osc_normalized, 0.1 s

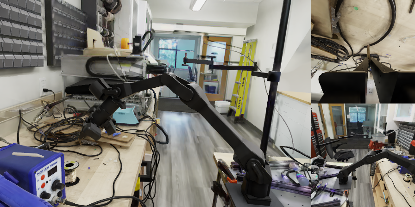R 593 -175 77, 65 7 -76, -27 95 -15, 3. Camera 285 562 381, 4 -98 -21, -100 -6 6

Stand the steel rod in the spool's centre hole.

[-0.001, 0.005, -0.004, -0.006, 0.000, -0.001, 1.00]
